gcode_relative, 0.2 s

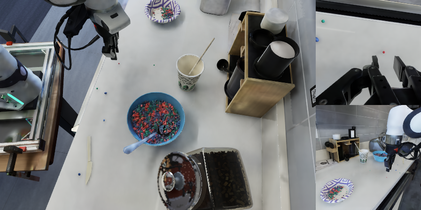R 385 35 67, -2 0 -100, 16 99 -1, 30. Camera 512 -469 651, 2 45 -90, 100 -7 -1

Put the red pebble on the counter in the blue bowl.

G91 G1 X0.6 Y0.1 Z-13.3 A0.1 B0.0 C0.2 S29.6
